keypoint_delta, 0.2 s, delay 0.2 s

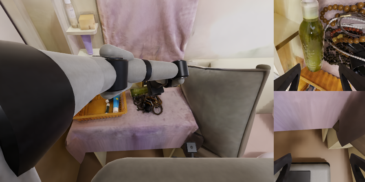R 225 692 218, 1 74 67, 100 0 -1, 89. L 55 497 493, -37 85 37, 24 47 -85, 58. Base. Camera 580, 0 72 70, 100 0 0

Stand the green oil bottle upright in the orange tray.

R500500500505500500496500500 L489512521499502490495500498 B500500500
